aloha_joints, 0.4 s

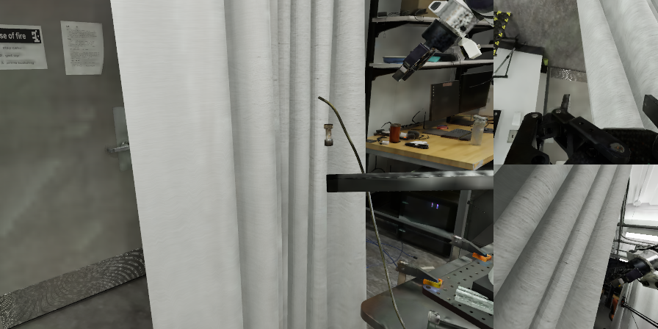R joints 13 -59 -22 -156 3 133 -32, 394 -8 470, 53 31 -79, -46 89 4, 88. Camera -302 865 548, 83 -47 -30, -50 -87 0
[0.228, -1.025, -0.377, -2.727, 0.059, 2.314, -0.563, 1.00]

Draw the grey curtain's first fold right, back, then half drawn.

[0.480, -1.119, -0.564, -2.650, 0.168, 2.395, -0.825, 1.00]
